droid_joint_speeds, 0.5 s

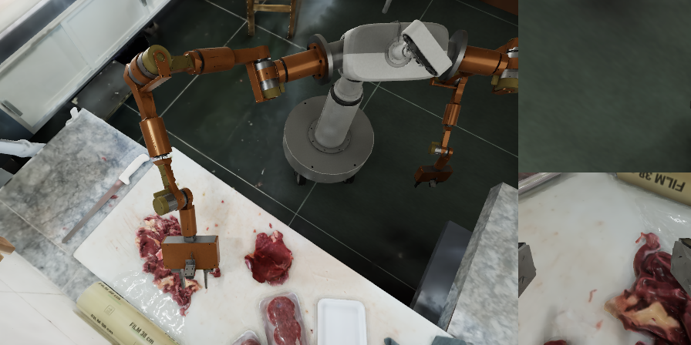R joints 101 35 -88 -86 87 18 51, 879 -650 117, 76 0 -65, -3 -100 -4, 59. L joints 73 98 -94 -82 9 44 -16, 378 462 -520, 24 -1 -97, 0 -100 1, 84. Base. Head -47 40. Camera 947 -461 1141, -38 2 -93, 4 100 0

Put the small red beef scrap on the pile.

[-0.12, -0.25, 0.53, 0.03, 0.53, 0.53, -0.52, 0.31, 0.00, 0.00, 0.00, 0.00, 0.00, 0.00, 0.00, 0.00, 0.000, 0.000, 0.000, 0.00, 0.00]
